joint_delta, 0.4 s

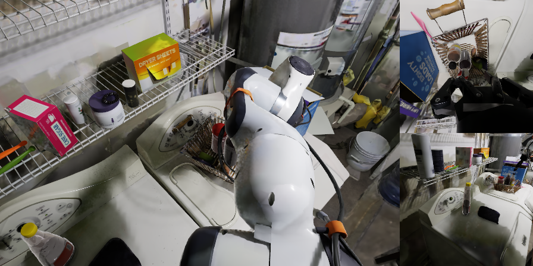R joints -28 18 -29 -95 30 119 -66, 463 -520 249, 33 1 -95, 2 100 2, 62. Camera 138 -9 908, 48 -45 -75, -68 -73 0

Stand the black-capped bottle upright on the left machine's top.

R438597510636526433443500
